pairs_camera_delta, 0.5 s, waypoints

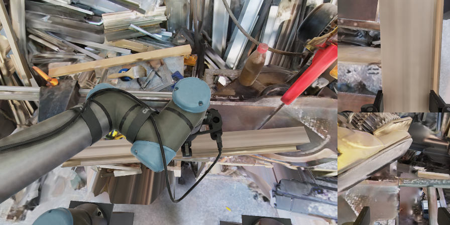R 711 -84 395, 6 -1 100, 100 2 -6, 87. L 52 104 641, 4 47 88, 6 88 -47, 58. Camera 752, -4 -47 -88

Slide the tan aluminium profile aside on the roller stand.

L: position x=+1 y=+16 z=+1 rotation rx=-0.1 ry=-0.3 rz=-0.6 grip=-41
